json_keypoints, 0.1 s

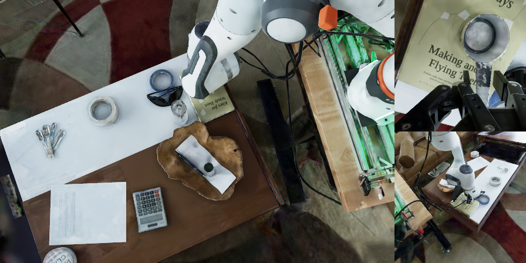R 466 -246 71, 11 4 -99, 79 60 12, 36. Camera 548 186 1271, -4 -20 -98, -98 21 0
{"arm": {"points": [452.4, -251.1, 189.6, 444.0, -262.6, 67.3, 488.0, -229.2, 73.8]}}

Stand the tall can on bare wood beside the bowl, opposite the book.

{"arm": {"points": [453.8, -251.2, 194.4, 445.4, -262.6, 72.0, 489.4, -229.3, 78.5]}}
